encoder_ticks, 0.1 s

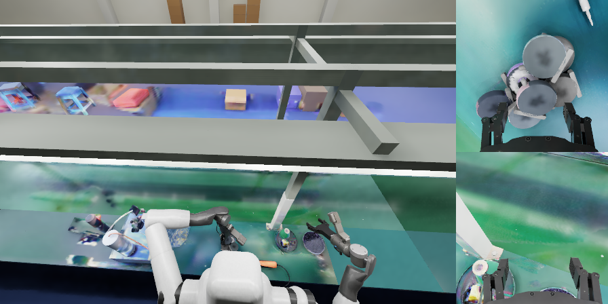R joints -21 42 55 -116 13 57 70, 363 -445 216, 77 30 -57, 35 -94 -2, 72. L joints -98 32 111 -111 -28 38 -60, 305 46 63, -8 -11 -99, -83 56 1, 67. Camera -44 9 1203, 69 4 -72, 5 -100 -1
1812,2523,2677,725,2193,2699,2846,72,930,2410,3313,790,1732,2482,1362,67

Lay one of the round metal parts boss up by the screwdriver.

1812,2523,2677,725,2193,2699,2846,72,926,2404,3331,791,1732,2473,1377,66
